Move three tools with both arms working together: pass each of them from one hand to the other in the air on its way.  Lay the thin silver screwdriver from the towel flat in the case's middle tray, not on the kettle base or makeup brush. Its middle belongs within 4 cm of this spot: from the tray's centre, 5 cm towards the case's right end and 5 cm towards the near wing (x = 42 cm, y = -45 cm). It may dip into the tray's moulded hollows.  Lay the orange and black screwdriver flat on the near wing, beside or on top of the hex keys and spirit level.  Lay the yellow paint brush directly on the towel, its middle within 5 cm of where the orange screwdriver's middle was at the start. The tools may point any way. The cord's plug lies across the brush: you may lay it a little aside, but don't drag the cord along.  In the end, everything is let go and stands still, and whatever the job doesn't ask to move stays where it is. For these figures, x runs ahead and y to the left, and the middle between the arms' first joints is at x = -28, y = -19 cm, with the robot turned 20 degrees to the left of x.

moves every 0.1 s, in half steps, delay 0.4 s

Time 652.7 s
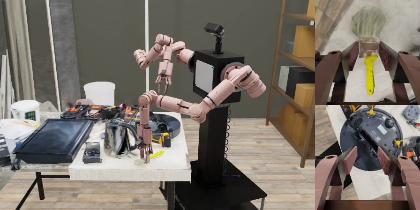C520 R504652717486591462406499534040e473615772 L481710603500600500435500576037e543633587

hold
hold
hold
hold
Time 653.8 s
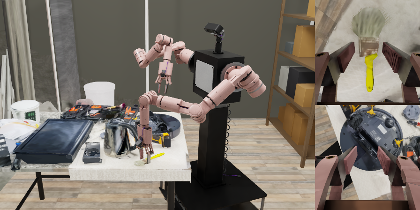C520 R505652718486591462406499534040e472614773 L482709602501600499436501577052e542632587

L512418483
L509440486
L508458490
L504478495
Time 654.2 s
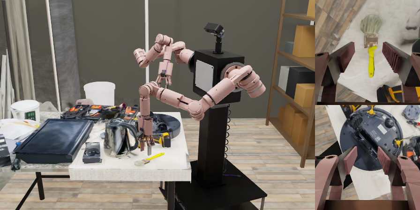C520 R505652718486591462406499534040e472614773 L483693601501600499436501577052e541627584

L498496499
hold
hold
hold
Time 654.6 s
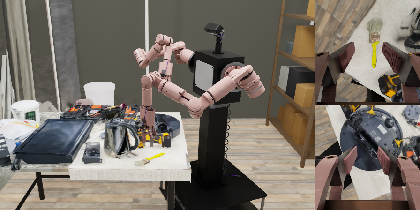C520 R505652718486591462406499534040e472614773 L485683599500600499436501577052e541623582

hold
hold
hold
hold
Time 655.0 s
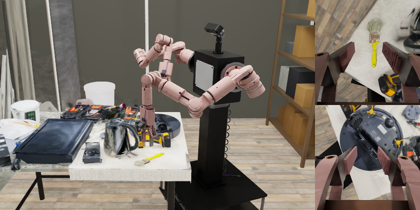C520 R505652718486591462406499534040e472614773 L485683599500600499436501577052e541623582

hold
hold
hold
hold
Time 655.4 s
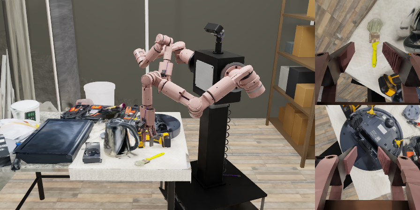C520 R505652718486591462406499534040e472614773 L485683599500600499436501577052e541623582

hold
hold
hold
hold
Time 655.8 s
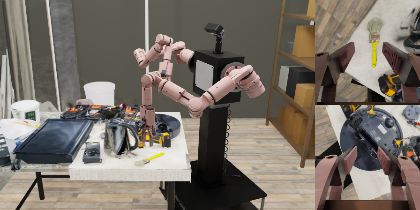C520 R505652718486591462406499534040e472614773 L485683599500600499436501577052e541623582

done
